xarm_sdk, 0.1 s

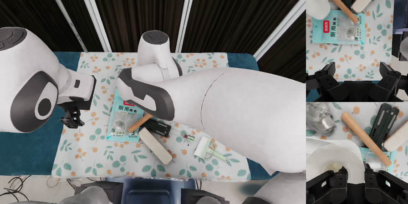R 458 64 166, -8 14 -99, -100 -3 7, 22. L 323 248 297, -2 -2 -100, -100 -2 2, 85. Camera 150 -3 831, 39 3 -92, 8 -100 0
right.set_servo_cartesian([458.0, 64.0, 166.0, 175.9, 8.1, -88.6])
right.set_gripper_position(220)
left.set_servo_cartesian([323.1, 248.1, 297.1, 178.7, -1.1, -88.9])
left.set_gripper_position(849)

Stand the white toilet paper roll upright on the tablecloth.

right.set_servo_cartesian([457.1, 64.9, 185.1, 174.9, 8.9, -89.0])
right.set_gripper_position(0)
